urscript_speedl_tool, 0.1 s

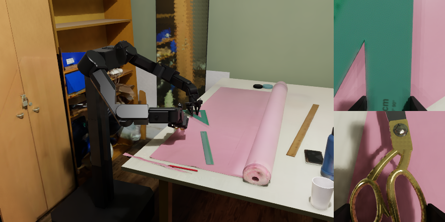R 76 721 1698, 17 77 62, 97 0 -26, 68. L 196 767 2035, 13 96 -24, -88 0 -47, 39. Camera 796, 0 34 94, 100 0 0

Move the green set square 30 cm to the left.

speedl(in_tool([0.000, 0.000, 0.000, 0.00, 0.00, 0.00]), a=5) # right
rq_move(188) # right
speedl(in_tool([0.010, -0.005, 0.008, 0.00, 0.00, 0.00]), a=5) # left
rq_move(182) # left
